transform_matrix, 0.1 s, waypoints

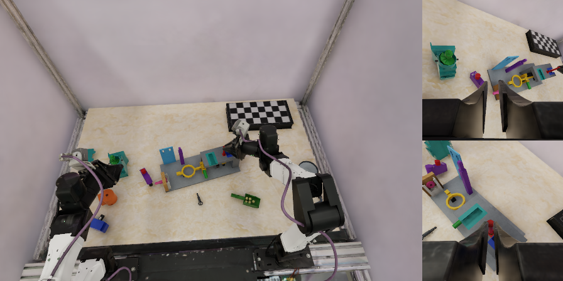R 393 -136 161, 50 82 -27, 85 -52 1, 11. L 291 258 234, 94 -23 -26, -8 -88 47, 20. Camera -131 -43 983, 56 -3 -83, -6 -100 0
right matrix: 0.132 0.854 0.503 0.393 0.232 -0.520 0.822 -0.136 0.964 0.008 -0.267 0.161; gripper: 0.011
left matrix: 0.337 -0.084 0.938 0.291 0.423 -0.876 -0.231 0.258 0.841 0.474 -0.260 0.234; gripper: 0.020

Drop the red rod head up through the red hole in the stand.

right matrix: 0.129 0.854 0.504 0.394 0.234 -0.520 0.821 -0.135 0.964 0.012 -0.267 0.158; gripper: 0.000
left matrix: 0.337 -0.083 0.938 0.291 0.421 -0.878 -0.229 0.259 0.842 0.472 -0.261 0.235; gripper: 0.019
